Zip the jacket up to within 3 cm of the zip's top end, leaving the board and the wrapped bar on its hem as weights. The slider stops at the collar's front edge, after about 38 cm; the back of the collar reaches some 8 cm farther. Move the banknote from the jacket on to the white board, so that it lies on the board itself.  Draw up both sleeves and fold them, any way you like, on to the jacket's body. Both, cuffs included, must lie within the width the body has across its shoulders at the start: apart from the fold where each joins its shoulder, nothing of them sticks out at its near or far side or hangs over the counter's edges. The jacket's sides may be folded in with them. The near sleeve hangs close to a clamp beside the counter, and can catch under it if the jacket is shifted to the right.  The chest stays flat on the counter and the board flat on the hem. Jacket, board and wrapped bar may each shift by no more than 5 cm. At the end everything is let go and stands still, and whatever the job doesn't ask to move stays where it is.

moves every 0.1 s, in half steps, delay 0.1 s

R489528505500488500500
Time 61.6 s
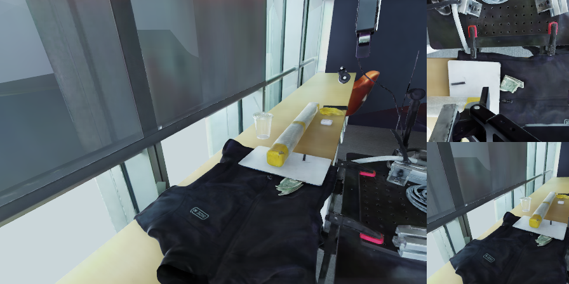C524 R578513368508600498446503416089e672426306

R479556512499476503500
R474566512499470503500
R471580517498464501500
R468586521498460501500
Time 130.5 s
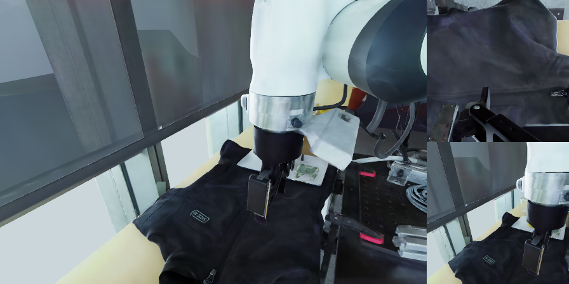C524 R523574323498600503445501417089e612432322

R580578476501498494500
R568564486e489506505
R561556491499500496500e487506506
R555548500
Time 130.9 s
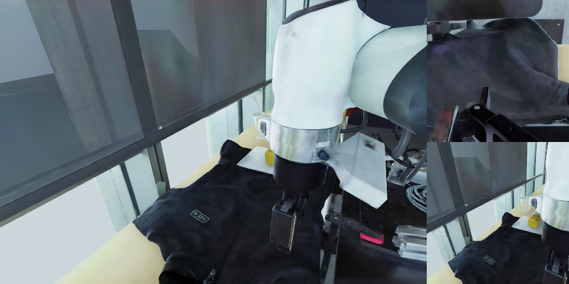C524 R529582317500600501445501417089e610433321

R552544506
R550540507
R548536507502498496500
R546530508503496498500
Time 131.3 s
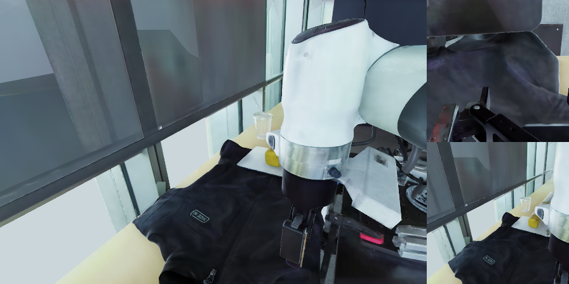C524 R532587314501600500444501417089e608435321

R543528510503496498500
R543526510
R543526510505496497500
R541526511505496497500
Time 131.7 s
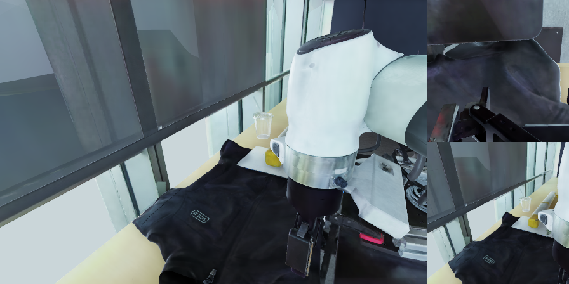C524 R534589313502600499444500417089e606435321

R538520513505496497500
R534516516
R534514518
R531512518
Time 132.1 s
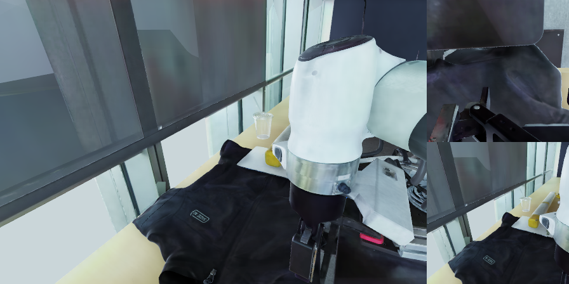C524 R535591312503600499444501417089e606436321

R531512518
R528510517
R520506516
R511500512
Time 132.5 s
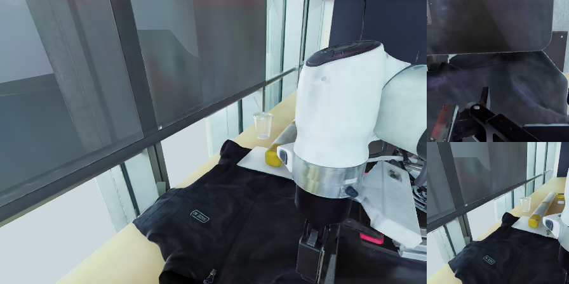C524 R538592313504600501445503416089e606436321

R503496508
R499494503
R499492498
R499492498
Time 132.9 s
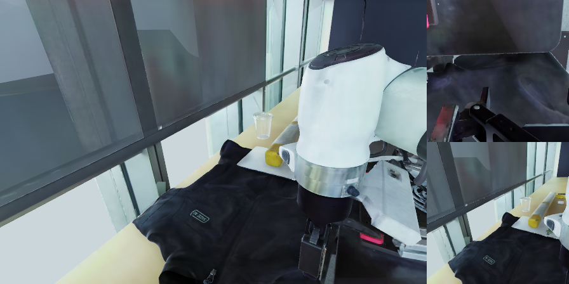C524 R539593314504600501445503416089e606436321

R499494498
R500496500
hold
hold
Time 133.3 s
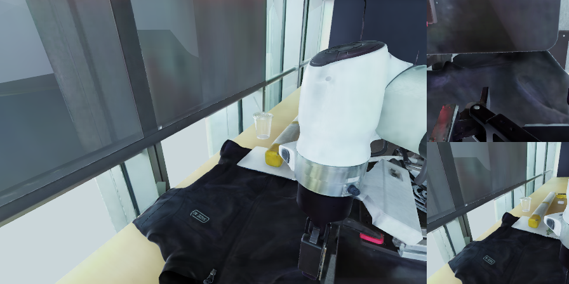C524 R538592314503600501446503416089e606436321

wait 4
R507516488498502501500
R512532478498502504500
R515548468496502505500
R514562464496502505500
R509566475
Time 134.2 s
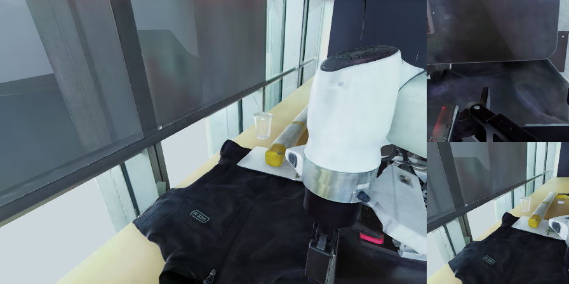C524 R541595311502600501444502417089e605437320

R500566486
R494564494
R489560498
R484560498
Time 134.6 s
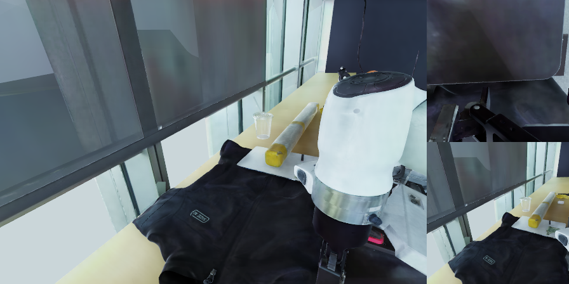C524 R544602309502600500444501417089e600440319

R482560498
R479558497
R479560497
R481570496
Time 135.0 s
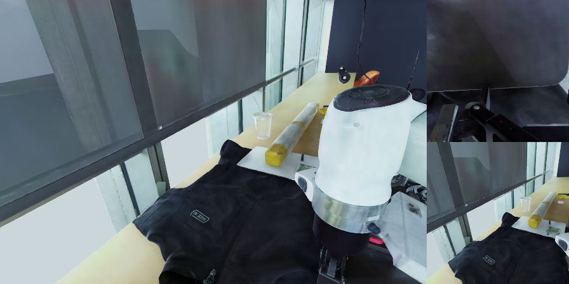C524 R544604309502600500444501417089e598442318

R481578496
R481578496
R474578498
R468578499
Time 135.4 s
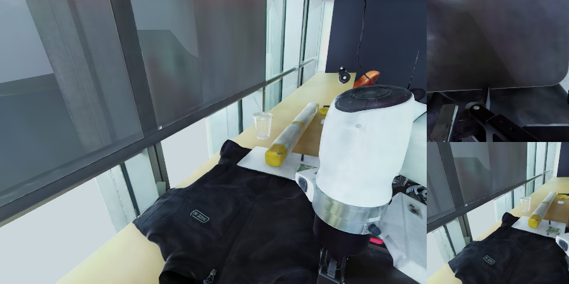C524 R544605310502600501443502418089e597442317

R465578502
R463578503
R468566502
R466544503
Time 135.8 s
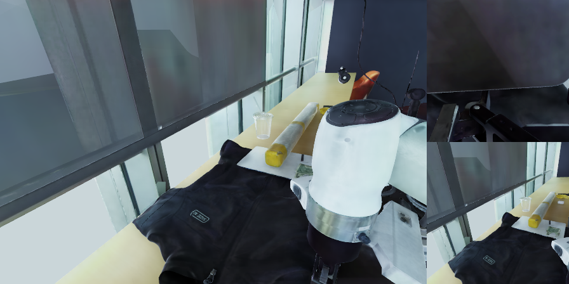C524 R542610310501600501443501418089e594446317

R469534504
R473532506
R474530505
R482528505
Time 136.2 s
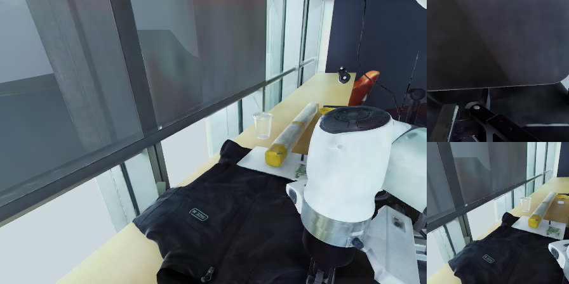C524 R540611310501600501443501418089e592448317

R484526506
R486522504
R487520502
R490514499
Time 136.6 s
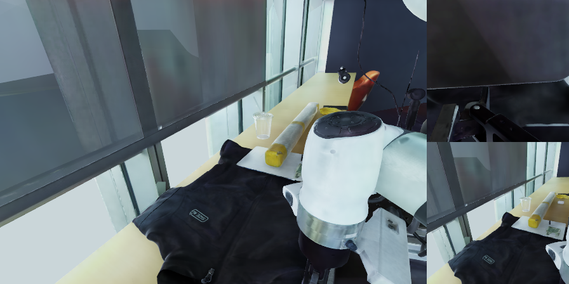C524 R538613311501600501443501418089e590449318

R493508497
R498502494
R501498494
R502496496
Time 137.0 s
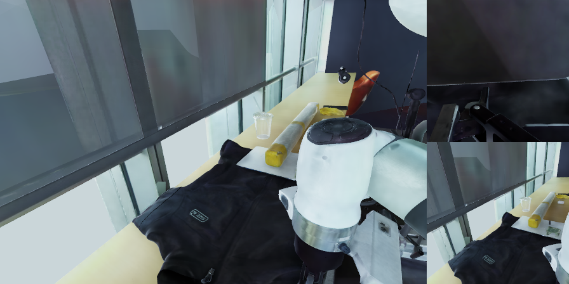C524 R537615311501600500444500417089e589451319

R503494498
R503496501
R503496501
R503496501
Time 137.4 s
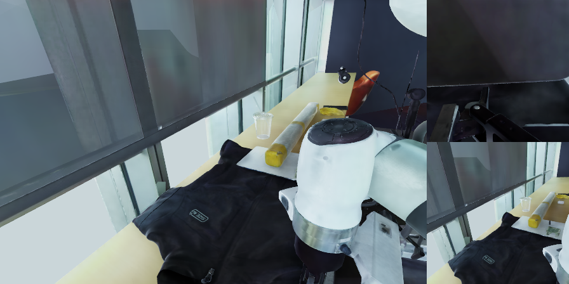C524 R537615310501600500444500417089e589451319

R503496501
R503496501
R503496501
R503496501
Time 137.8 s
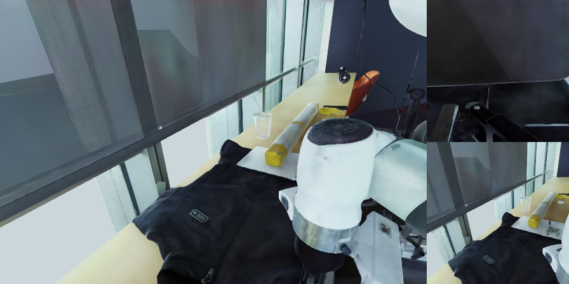C524 R537615310501600500444500417089e589451319

R503496501
R503496501
R503496501
R507500500
R512504497
R511504498
R511508498
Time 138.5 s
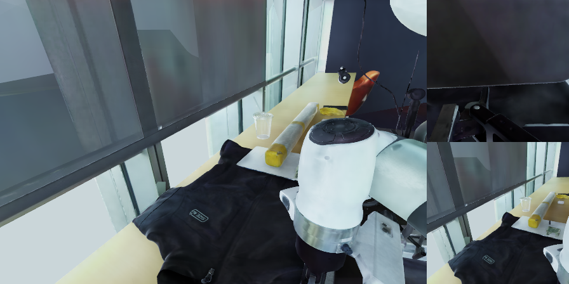C524 R538615310501600500444500417089e589451319

R509512496
R508516497
R507520496
R503520498501500502460
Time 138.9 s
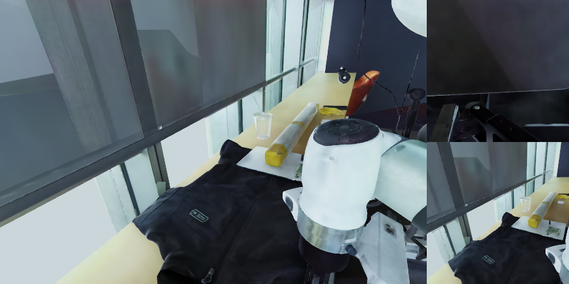C524 R539615310501600499444500417089e589451319

R503520498501500502460
R504520499502500499460
R507522503502500499460
R507522503503500498460
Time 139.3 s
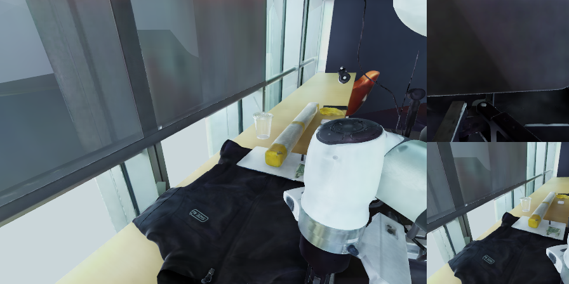C524 R539615310499600499445499417078e589451318

R507522503503500498460
R507522503503500498460
R507522503
R507522503
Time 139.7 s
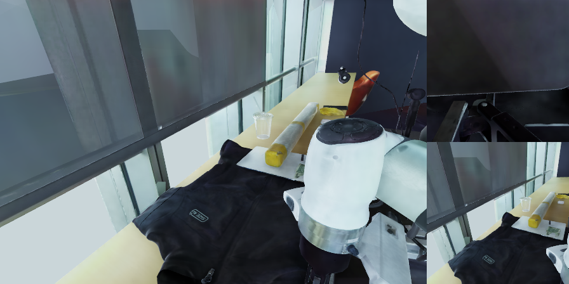C524 R539615310499600499445499417077e589450318

R507522503
R507522503
R508522502
R507522503
R507522503
R507522503
R508522502
R508522502
R507522503
R508522502
R508522502
R508522502
R508522502
R508522502
R508522502
R506504501
R503486501
R501468502502500496490
R498452504
R494438506500500493490
R491428508497502492490
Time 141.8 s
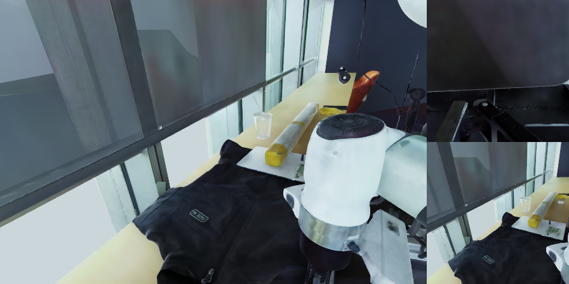C524 R539613310500600499445499417077e591449319

R484426513495500489490
R481428515491500487490
R476432518489500483490
R471438522488500482490
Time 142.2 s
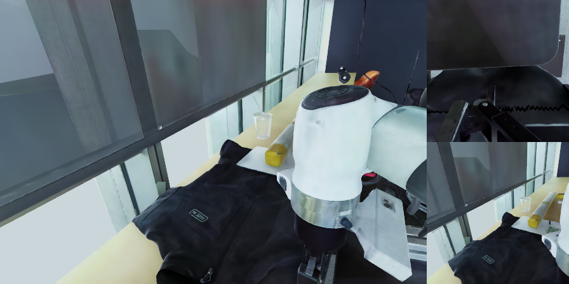C524 R537602311506600496444500417076e597443324

R463442524487500480490
R457446526486500478490
R454452528485498477490
R449456532483498478490
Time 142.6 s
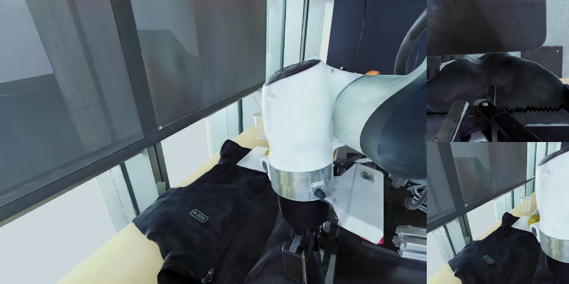C524 R535595312515598490443500418076e600441328

R444462532483498478490
R444470532482498476490
R450486526482498476490
R457496519482498476490
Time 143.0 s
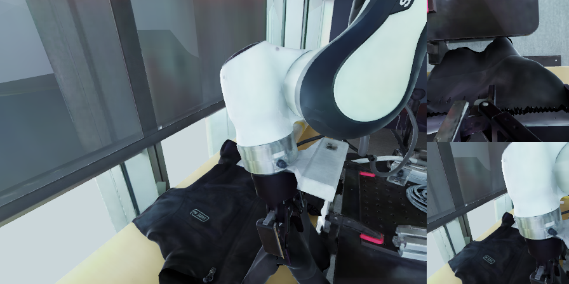C524 R529587317524596484444501417076e599442331

R463504513484498479490
R469510508487498484490
R474512508488498486490
R476512507487498487490
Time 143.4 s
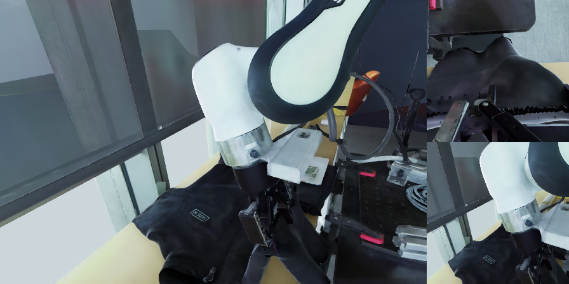C524 R525585319533592479444501417076e595446334

R474512508487498487490
R472510509487500487490
R474512508488500489490
R479514504489500491490
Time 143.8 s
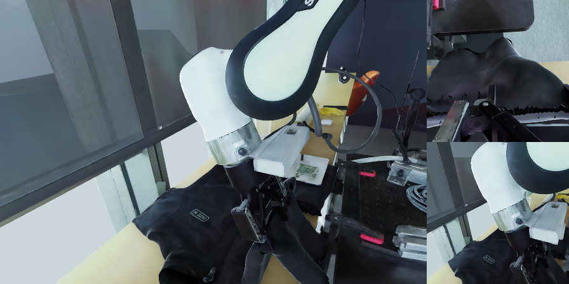C524 R523584320536590477444501417076e593449335

R484516501491500494490
R487516499492500496490
R489518498493500497490
R489518498493500497490
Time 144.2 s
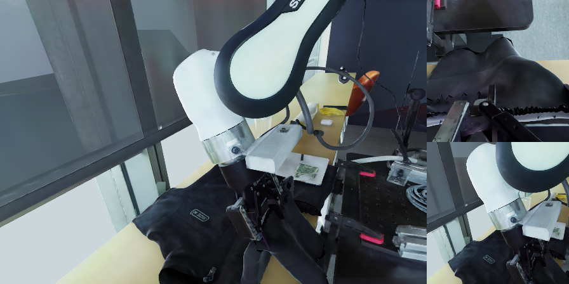C524 R522584321538589476444501417076e591450336

R491518497493500497490
R491516497
R491516497
R493514497
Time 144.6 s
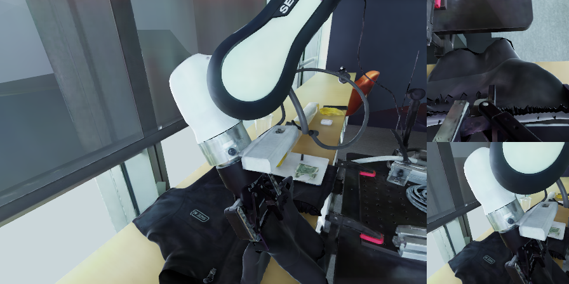C524 R522585321540588474445501417076e590452337

R493512497
R495512496
R495512496
R497512495
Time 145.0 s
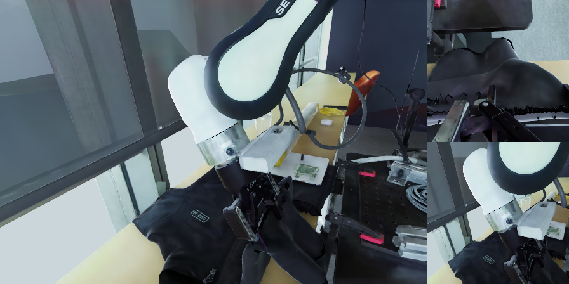C524 R521585321540588474445501417076e590453337

R497512495
R497512495
R497512495
R497512495
R498512494
R488512501497502499490
R478512507495502496490
R470514513494502494490
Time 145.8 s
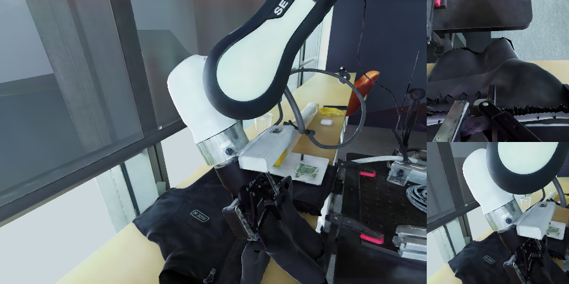C524 R521585321541587474445500417076e589453337

R463514517493502493490
R462518518492502491490
R462520518492502491490
R468520514494502494490
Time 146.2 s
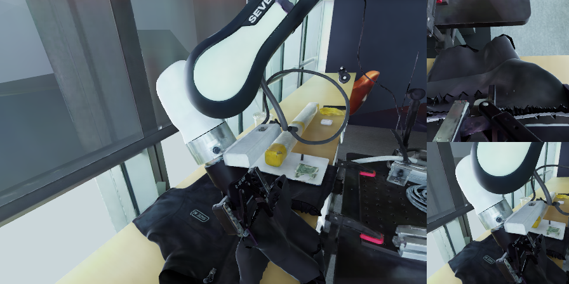C524 R517585324545585471445500417076e586458339

R468524514495502496490
R472524512495502496490
R472526512
R475526509
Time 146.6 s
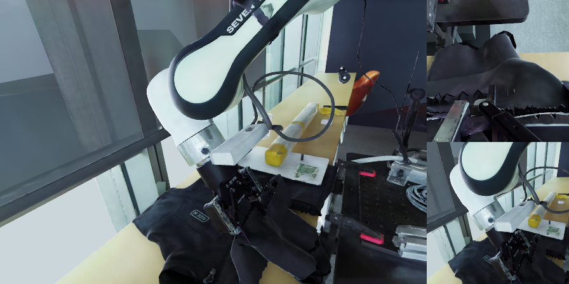C524 R515585326549581468444500417076e583465341

R474528512499500503490
R474530512499500503490
R471532514
R469532515501498502490
